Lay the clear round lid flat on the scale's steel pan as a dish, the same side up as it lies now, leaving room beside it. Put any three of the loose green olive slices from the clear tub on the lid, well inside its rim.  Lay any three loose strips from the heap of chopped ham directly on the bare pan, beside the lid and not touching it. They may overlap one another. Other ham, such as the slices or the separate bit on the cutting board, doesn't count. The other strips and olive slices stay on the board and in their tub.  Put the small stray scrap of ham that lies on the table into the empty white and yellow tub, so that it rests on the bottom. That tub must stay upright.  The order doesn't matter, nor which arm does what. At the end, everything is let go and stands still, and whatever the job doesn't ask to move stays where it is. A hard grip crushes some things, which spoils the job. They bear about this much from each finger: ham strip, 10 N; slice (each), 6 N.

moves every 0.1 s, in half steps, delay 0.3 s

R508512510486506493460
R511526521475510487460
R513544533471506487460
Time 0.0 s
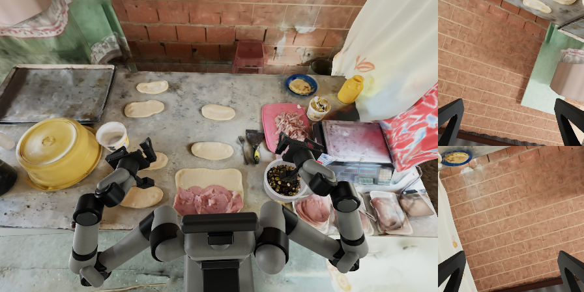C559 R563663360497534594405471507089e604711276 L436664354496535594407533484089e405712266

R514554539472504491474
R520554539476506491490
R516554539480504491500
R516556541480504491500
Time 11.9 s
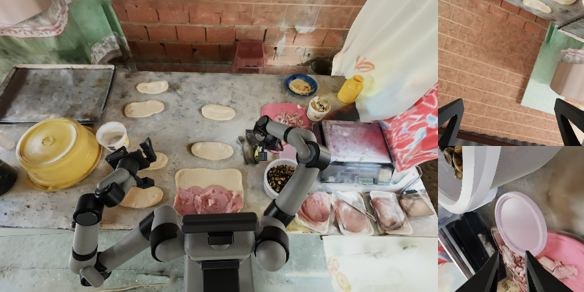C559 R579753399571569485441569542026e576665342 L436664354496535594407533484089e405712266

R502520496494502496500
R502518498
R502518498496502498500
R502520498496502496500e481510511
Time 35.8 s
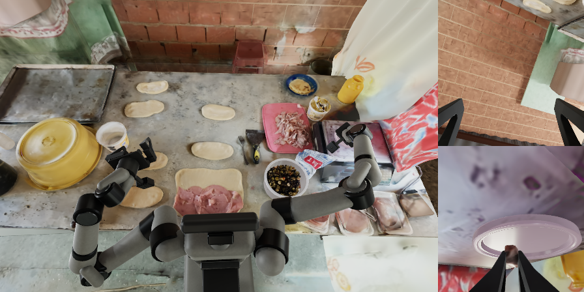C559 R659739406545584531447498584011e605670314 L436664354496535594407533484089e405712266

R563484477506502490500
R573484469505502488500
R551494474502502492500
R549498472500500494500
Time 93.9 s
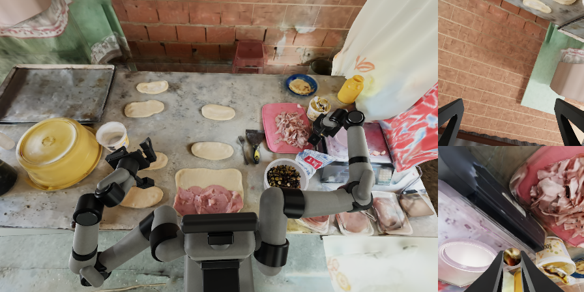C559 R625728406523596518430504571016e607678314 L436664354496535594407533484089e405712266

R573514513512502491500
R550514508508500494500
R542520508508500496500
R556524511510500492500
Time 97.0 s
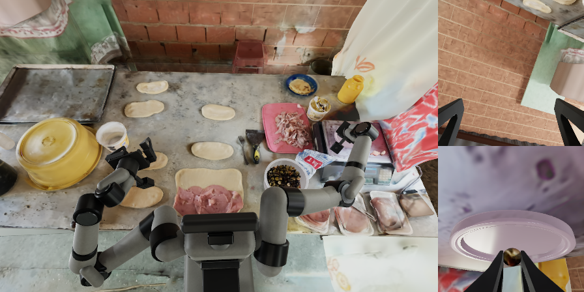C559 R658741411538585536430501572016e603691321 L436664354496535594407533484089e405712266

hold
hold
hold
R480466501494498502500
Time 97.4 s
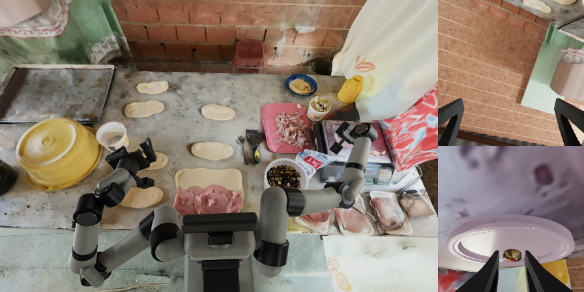C559 R658742411538585537430500572024e603692320 L436664354496535594407533484089e405712266

R458434500488494501500
R438430505488490503500
R434450503486488503500
R432470495482488503500
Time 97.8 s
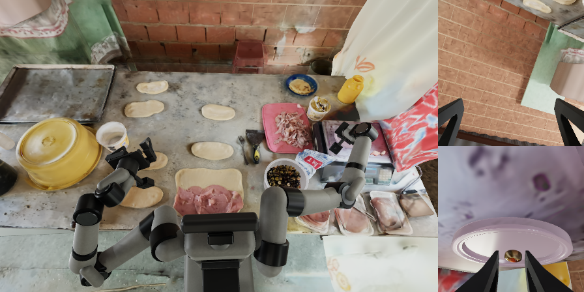C559 R656739410537587533430502572024e603691320 L436664354496535594407533484089e405712266

R454484498488492501500
R452486498490492502500
R436486495488490503500
R426484495486488503500
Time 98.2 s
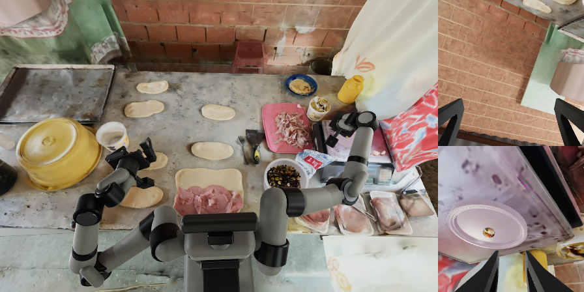C559 R644730410533591527426507567025e603685321 L436664354496535594407533484089e405712266

R456486496490492502500
R456486496494494502500
R438490493492492504500
R426496489490490506500
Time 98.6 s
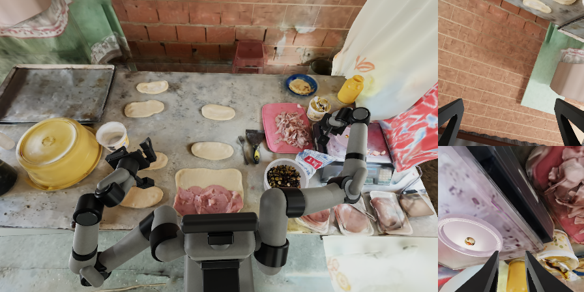C559 R631728410529594520421511561025e603682321 L436664354496535594407533484089e405712266

R454492494494494504500
R458494490496494502500
R443498485496494504500e505468482
R425504481494490506500e503466482
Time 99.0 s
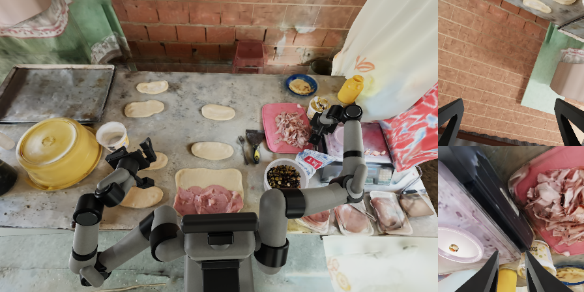C559 R619727408524596516417512555025e603679320 L436664354496535594407533484089e405712266

R452496490498494504500
R459492486500496504500
R445506474496496506500
R432514465494492506500
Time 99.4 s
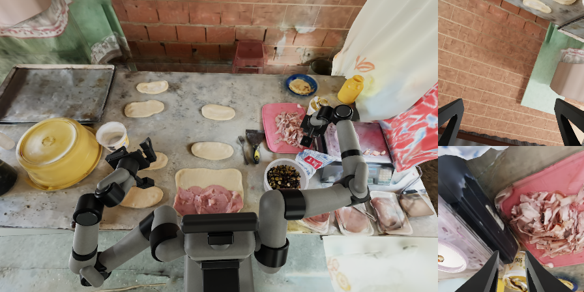C559 R608728405521597513415512551025e604674317 L436664354496535594407533484089e405712266

R457508478498494504500
R465510468496496504500
R462516454494498506500
R446522444492496506500
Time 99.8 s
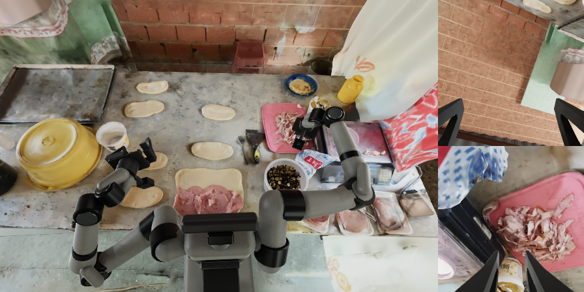C559 R597728401518598512412510547025e605671313 L436664354496535594407533484089e405712266

R468514463496498504500
R482514455494500504500
R483518441492500504500
R477524427488498503500
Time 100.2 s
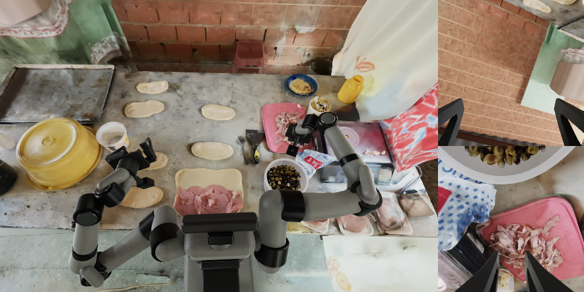C559 R589730393515598510411509545025e606667308 L436664354496535594407533484089e405712266

R486516451492500502500
R494516452492502502500
R493520438492502504500
R495524424488502503500
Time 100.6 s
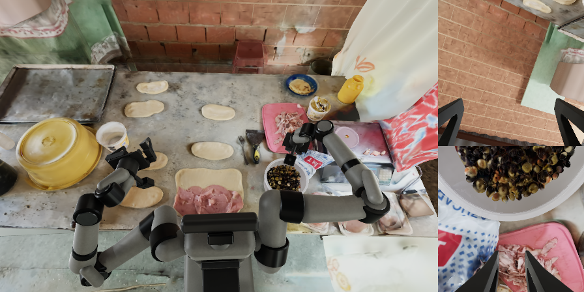C559 R586733383514599505411511543025e606662302 L436664354496535594407533484089e405712266

R500514452492502500500
R502518454492504500500
R501528440490504502500
R505532432488502501500
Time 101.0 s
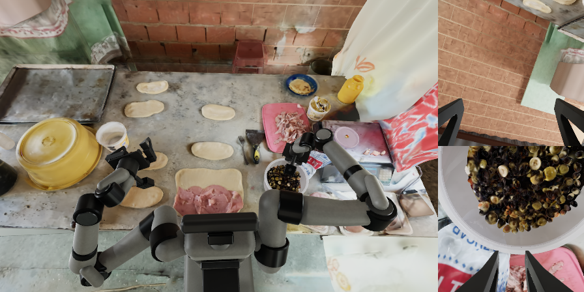C559 R585737371513599498411513544025e606657296 L436664354496535594407533484089e405712266

R508522454494502500500
R505524468496502500500
R503528472
R503530474494500500500
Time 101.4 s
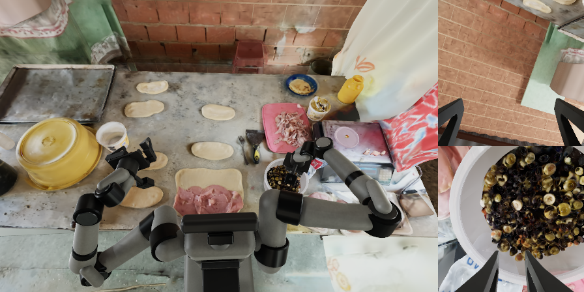C559 R585741362512599492412514544025e605654293 L436664354496535594407533484089e405712266

R503524478
R503520482
R501518482
R501516486498500502500
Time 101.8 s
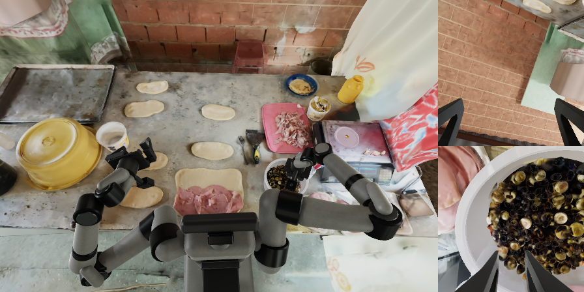C559 R587746356512599490412516545025e604653291 L436664354496535594407533484089e405712266

R501516486
R501516486496502500500
R503514486
R500508490
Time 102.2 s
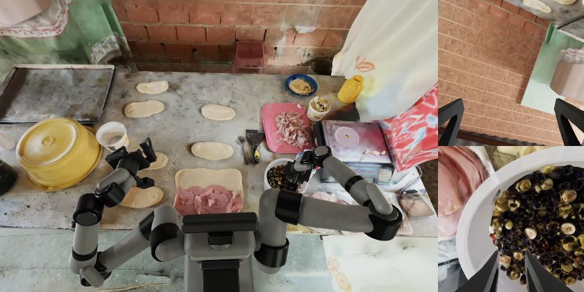C559 R587748354512599489412516544025e604653291 L436664354496535594407533484089e405712266

R498506492
R498504496
R498504496
R498504496
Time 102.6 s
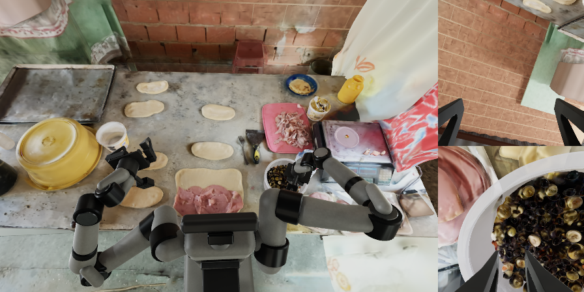C559 R588750353512599488412516545025e604653291 L436664354496535594407533484089e405712266

R498504496
R500504496
hold
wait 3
R500504498498486502495
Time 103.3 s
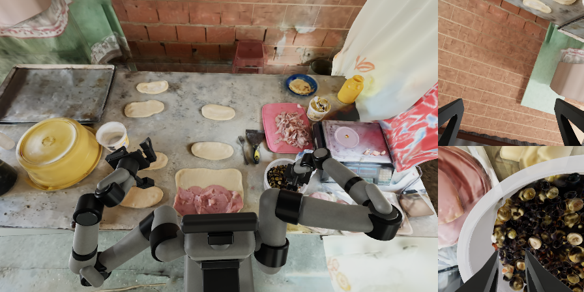C559 R588750352512598487412517545025e604653291 L436664354496535594407533484089e405712266

R500508496498472504495
R498510498498464506500
R500510502498466506500
R500510502498466506500
R500510500496466506500
R500512500498476506500
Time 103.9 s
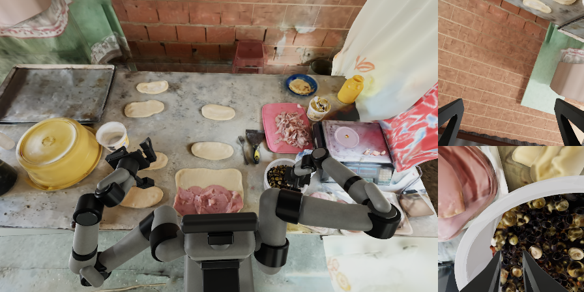C559 R588752351513598488406516531020e605654292 L436664354496535594407533484089e405712266

R500516500500486504500
R502516498498490502500
R500514498498492502500
R500508500
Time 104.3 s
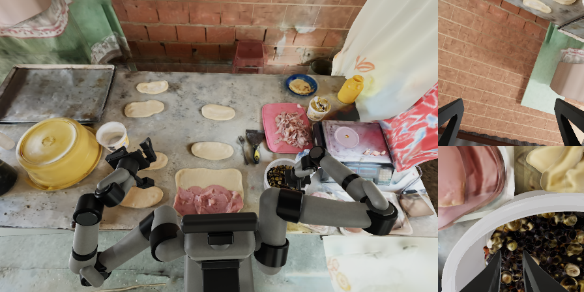C559 R588755351511599489401512509020e606658295 L436664354496535594407533484089e405712266

R502508500
R502512500
R500512500
R500508500
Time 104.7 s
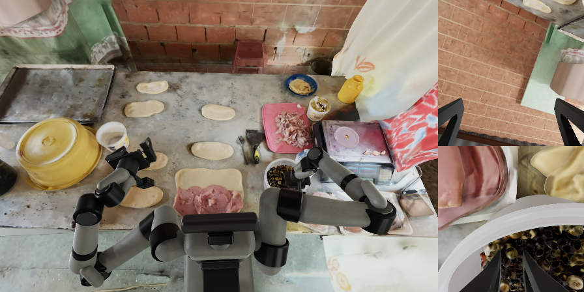C559 R588757350511599489401512504020e606659295 L436664354496535594407533484089e405712266

hold
hold
hold
R500502504500500500489
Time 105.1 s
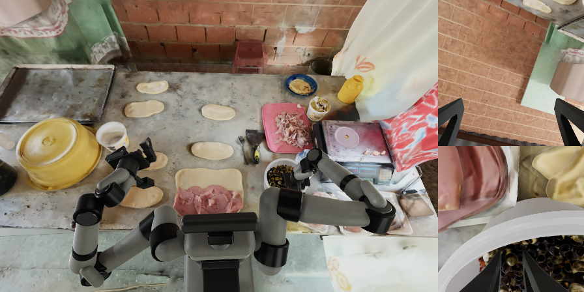C559 R588759349511599489401512503020e606660296 L436664354496535594407533484089e405712266

R500502504500500500489
R502502502500500500495
R504500502
hold
hold
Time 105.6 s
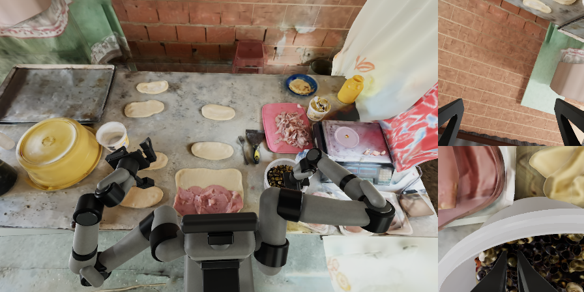C559 R587759350510599489401511503010e606660296 L436664354496535594407533484089e405712266

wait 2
R500488502
R498478502
R496462504
R492450508
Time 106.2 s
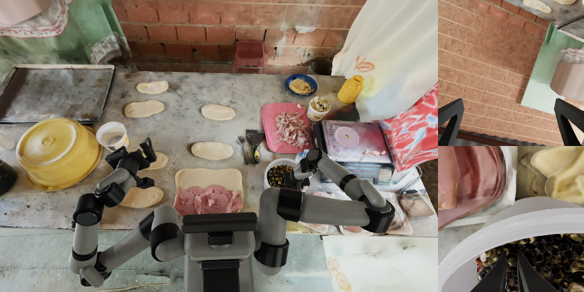C559 R588759350511599489401511504010e606660296 L436664354496535594407533484089e405712266

R494464508
R494486502
R496496496
R496498496
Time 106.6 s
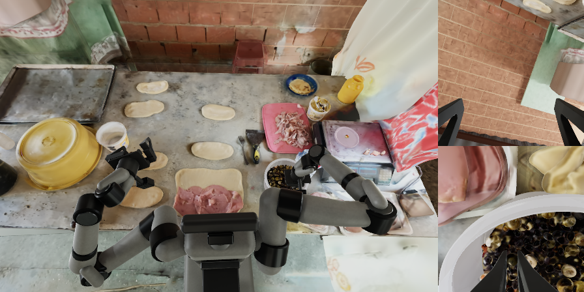C559 R588753351511599489401511504010e606658295 L436664354496535594407533484089e405712266

R494498496
R494498498
R496498498
R496498498
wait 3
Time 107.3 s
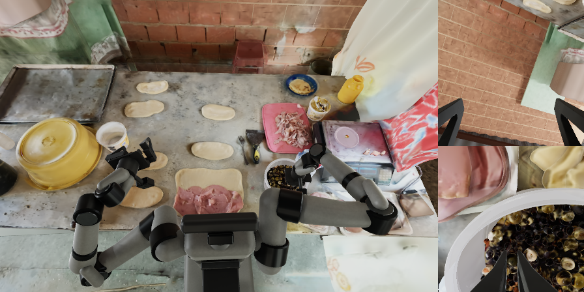C559 R588752351511599489401512504010e606657295 L436664354496535594407533484089e405712266

R493476518504504498500
R488454536506508496500
R493434576516514493500
R492432598520520493500
R498446592518520495500
R500460578516518497500
R505468570514518497500
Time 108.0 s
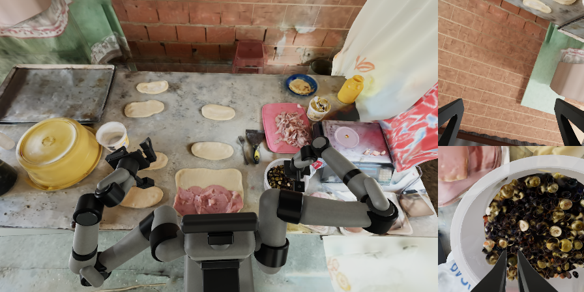C559 R585745357512599491401513509010e606657295 L436664354496535594407533484089e405712266

R502476548510512496500
R510476550510512496500
R521476561512514497500
R525472575514518499500
